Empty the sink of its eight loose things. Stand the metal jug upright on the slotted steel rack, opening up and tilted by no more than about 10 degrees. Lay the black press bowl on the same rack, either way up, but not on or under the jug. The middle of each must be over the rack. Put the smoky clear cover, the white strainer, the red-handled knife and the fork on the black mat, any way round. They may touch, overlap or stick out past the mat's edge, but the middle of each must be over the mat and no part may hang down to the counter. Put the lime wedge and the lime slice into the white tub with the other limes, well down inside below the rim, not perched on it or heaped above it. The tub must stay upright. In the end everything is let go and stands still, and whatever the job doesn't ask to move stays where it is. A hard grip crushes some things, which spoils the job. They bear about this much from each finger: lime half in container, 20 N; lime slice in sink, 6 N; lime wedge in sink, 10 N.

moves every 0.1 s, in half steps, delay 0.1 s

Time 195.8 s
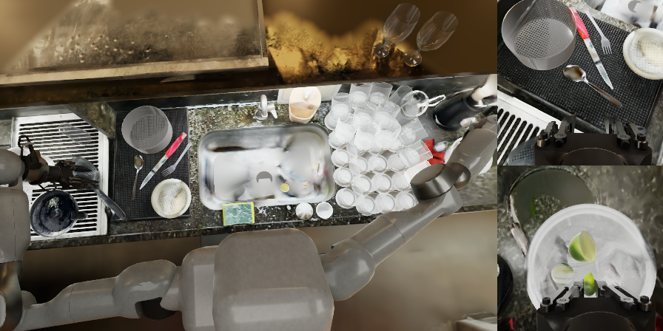C577 R718798326529596497491500400021e628696275 L366759298535593513551493414045e363689204

R498498500500500500520
R500496498500500498505
R498486496
R494472497500502502500e508470487
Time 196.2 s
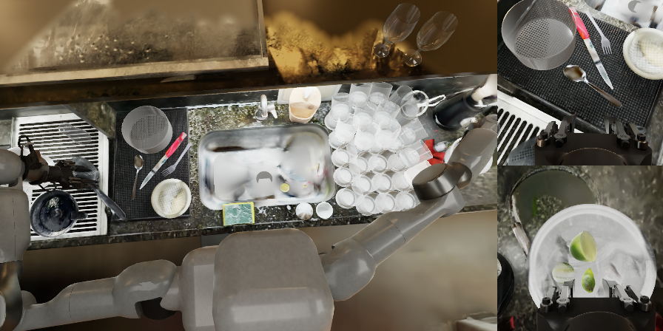C577 R718797326530595497491500400044e628693274 L366759298535593513551493414045e363689204

R490444501
R485424504
R469398506502498500500
R457382505498496500500
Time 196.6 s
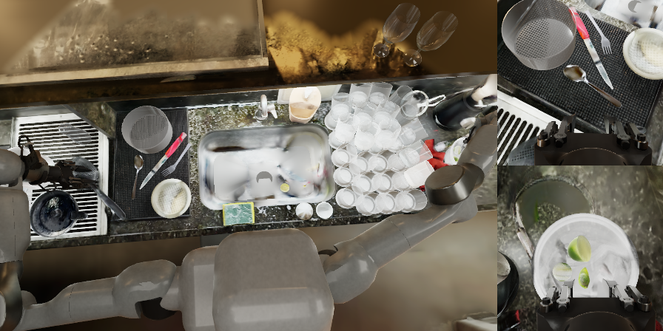C577 R716783324531595494490497401044e629681269 L366759298535593513551493414045e363689204

R426380511492492501500e491394461
R408386511488490499500e477396473
R392392509484488498500
R389398505484488498500
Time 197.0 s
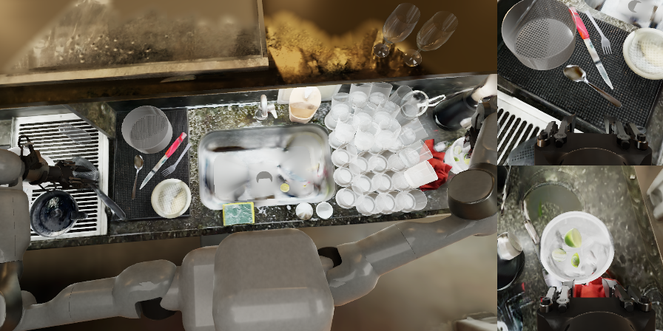C577 R699762323531594486495487401044e627663262 L366759298535593513551493414045e363689204

R379412502486486498500
R373422497488486501500
R368440490490486503500
R365454486492488503500
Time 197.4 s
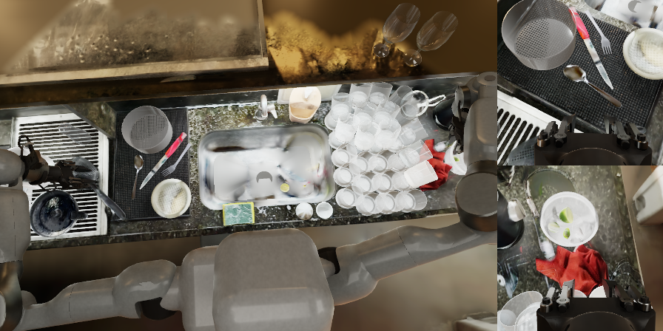C577 R675747322532592479503477403044e620647258 L366759298535593513551493414045e363689204

R360478479493488505500e454434478
R360492477495486507500e454440480
R366510472495486507500
R366524472497486508500
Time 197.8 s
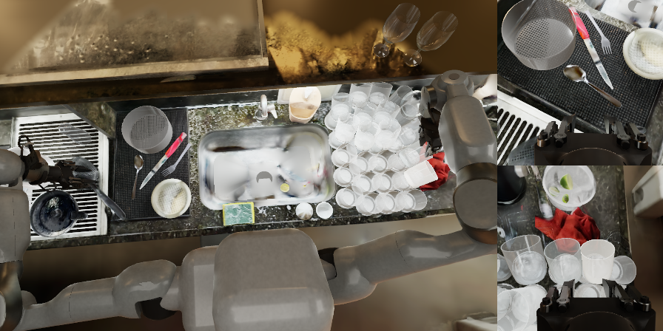C577 R647746317529593478511474404044e614637254 L366759298535593513551493414045e363689204

R364542474499486510500
R366550474501486512500
R372560475503488512500
R376566475503488512500
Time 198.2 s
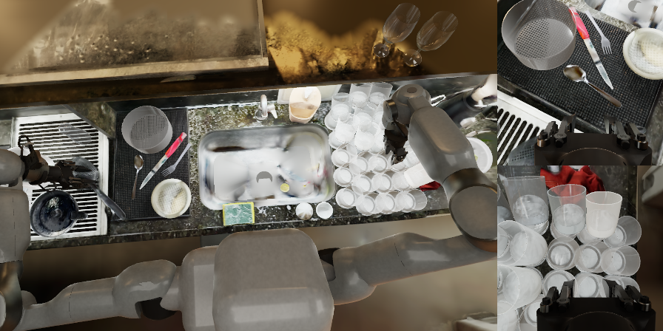C577 R624755313524595480519475405044e612635252 L366759298535593513551493414045e363689204

R380576475503488512500
R382586474503488512500
R386594474503488512500
R388596476503490510500
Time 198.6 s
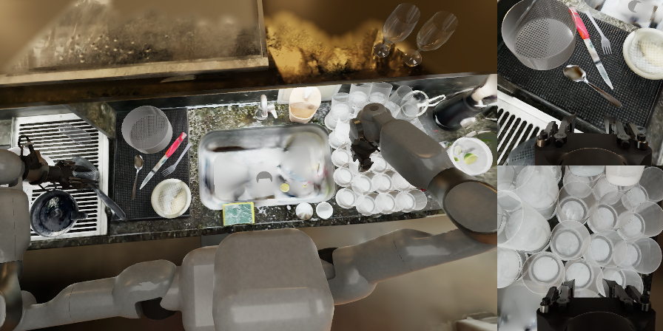C577 R598772310517597485529481406044e612639259 L366759298535593513551493414045e363689204

R394602477501490510500
R396606477501490510500e495554576
R402610478503492510500e490562581
R402612478503490512500
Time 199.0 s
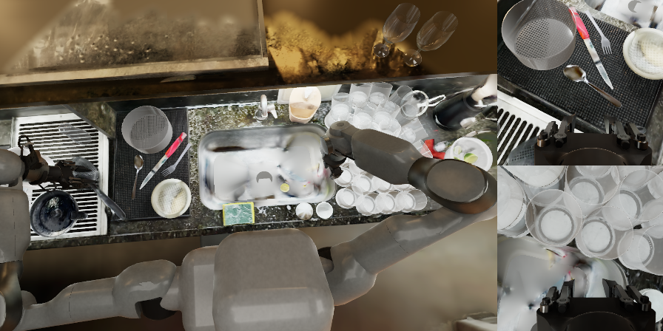C577 R577792308510599490534487407044e610648273 L366759298535593513551493414045e363689204

R408614479501490510500
R410614479501492510500
R414616482503492510500
R419616484503492510500e448588580
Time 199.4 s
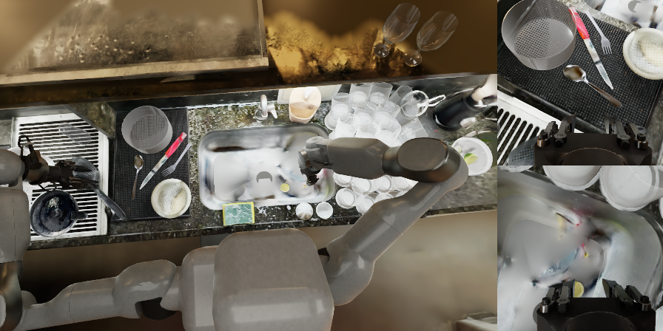C577 R559815306503600493540493409044e605663289 L366759298535593513551493414045e363689204

R431606484503492508500e448580566
R445592487503490506500
R465572490503494506500
R481556494503496504500
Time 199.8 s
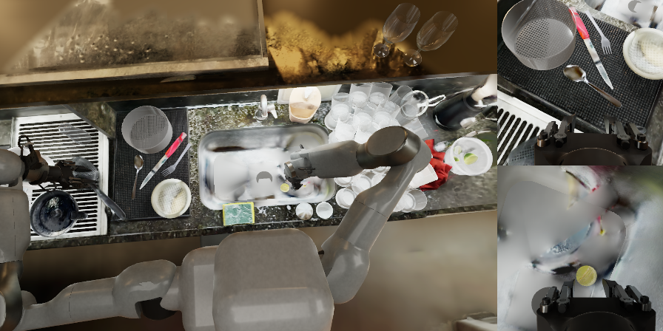C577 R548833305497600496544498410044e598677299 L366759298535593513551493414045e363689204

R492530497
R496510500
R498498504
R498498504
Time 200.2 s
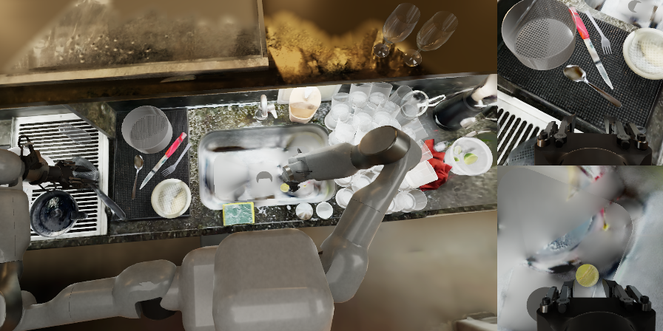C577 R547837304497600496544498410044e596682301 L366759298535593513551493414045e363689204

R498498504
R498498502
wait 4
R500520498498498500510
R500540496498498498510
R503550494498500496507
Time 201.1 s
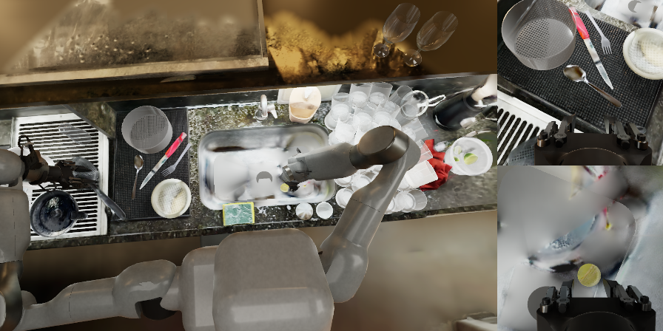C577 R547839304497600497545499411049e596683302 L366759298535593513551493414045e363689204

R503548492
R502536496
R502526496
R500514498
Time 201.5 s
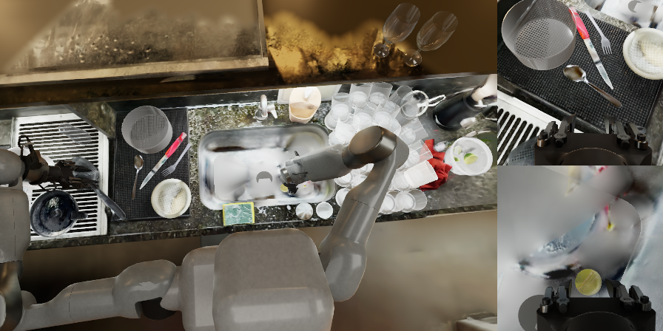C577 R547847304498600496545497411053e593689304 L366759298535593513551493414045e363689204

R500506498
R500500500
hold
hold
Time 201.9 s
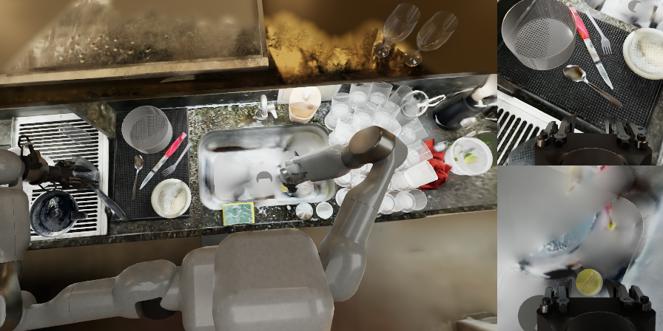C577 R547847304498600496546497411054e591689305 L366759298535593513551493414045e363689204

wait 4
R500500500502462502500
R500500500502426502500
R506500497502414498500
R506500499502416500500e378454530
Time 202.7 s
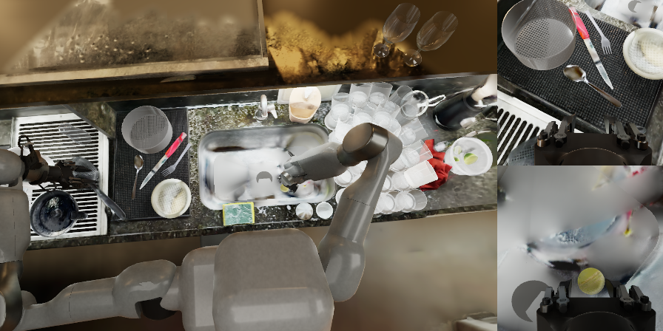C577 R546847304497600496578500437054e583686307 L366759298535593513551493414045e363689204

R506502497500452496500e384464524
R518502500501484488500
R506504499503496492500
R506506499e465498504
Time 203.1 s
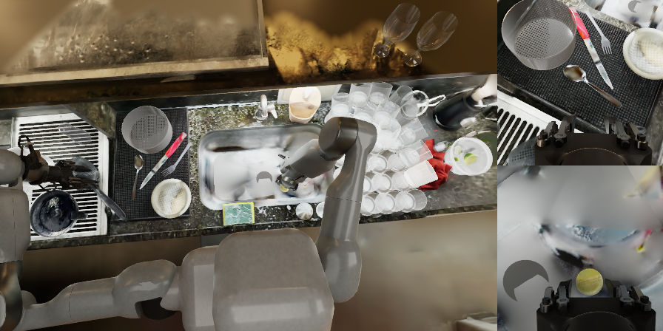C577 R546847304500600497589498454054e569681310 L366759298535593513551493414045e363689204

R505504493e471498503
R507502495
R504500498
R504500497
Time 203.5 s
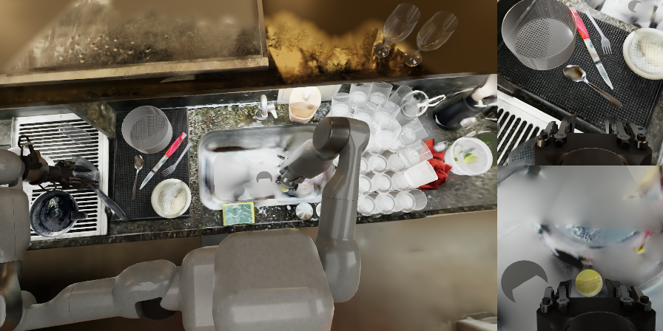C577 R546848304501600497589497455054e565681311 L366759298535593513551493414045e363689204

R502500498
R502500498
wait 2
R500500500500500500495
R500500500500500500495
R500500500500500500495
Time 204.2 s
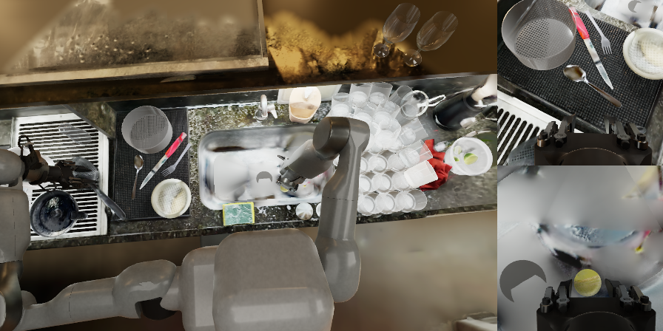C577 R547848304502600497589497455050e565681311 L366759298535593513551493414045e363689204

R500500500500500500495
R500500500500500500495
R500500500500500500495
R500500500500500500495
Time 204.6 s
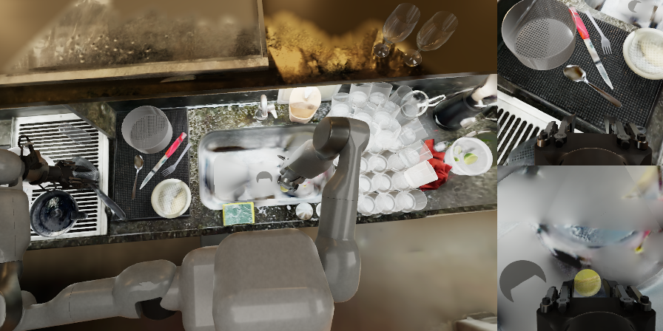C577 R547848304502600497589497455045e565681311 L366759298535593513551493414045e363689204

R500500500500500500495
hold
hold
hold
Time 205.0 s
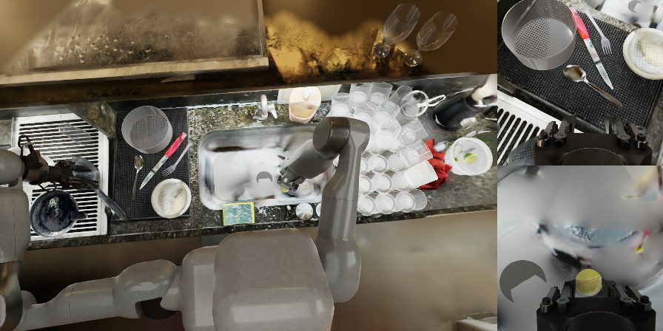C577 R547848304502600497589497455041e566679310 L366759298535593513551493414045e363689204

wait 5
R500472500
R500442500
R516404504499516494500
R534384506497532488500e525392461
R537388514498536486500e529402457
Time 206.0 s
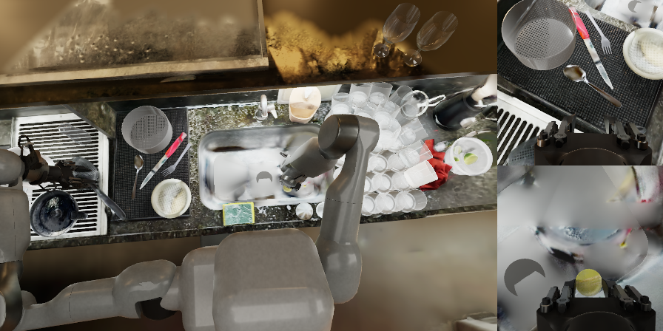C577 R550832302506600494583492445041e568668307 L366759298535593513551493414045e363689204

R538404517500534484500
R518446514501520492500
R499480508
R496498500
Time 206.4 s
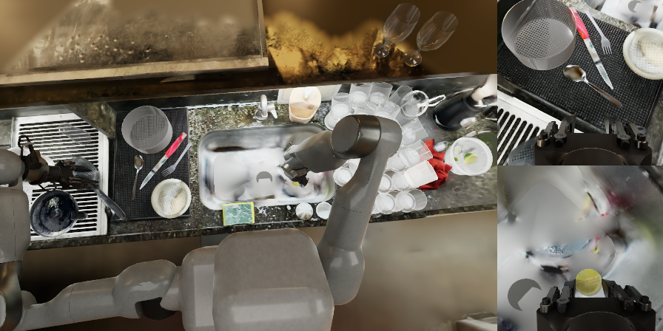C577 R556820304513599493573486433041e571656301 L366759298535593513551493414045e363689204

hold
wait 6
R518470504498508498500
R535438508498518496500
R552404520499530490500
